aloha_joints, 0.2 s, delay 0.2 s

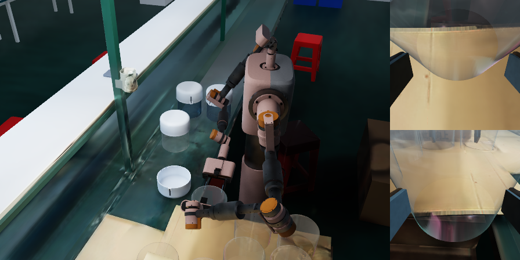R joints -57 100 -2 -78 5 18 30, 212 279 104, 13 94 -31, 99 -13 1, 78. L joints 8 -2 27 -110 57 -56 -77, 235 447 121, -8 -62 -78, -99 14 -1, 78. Camera 108 1615 1360, 12 -82 -56, -99 -14 0
[0.141, -0.043, 0.469, -1.927, 0.992, -0.984, -1.345, 1.00, -0.990, 1.753, -0.040, -1.360, 0.080, 0.311, 0.523, 1.00]

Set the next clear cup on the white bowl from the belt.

[0.118, -0.058, 0.438, -1.942, 0.974, -1.043, -1.374, 1.00, -0.967, 1.749, -0.029, -1.409, 0.101, 0.339, 0.531, 1.00]
